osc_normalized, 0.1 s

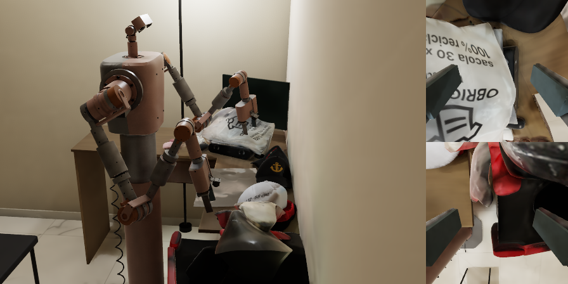R 370 -421 151, 27 -2 -96, 1 -100 2, 78. L 483 374 168, 16 16 -97, -49 -85 -22, 78. Camera 528 -1772 873, -10 93 -34, 99 11 0

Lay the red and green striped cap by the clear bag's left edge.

[0.000, 0.000, 0.000, 0.000, 0.000, 0.000, -1.00, 0.039, -0.092, -0.043, 0.070, -0.042, -0.211, -1.00]
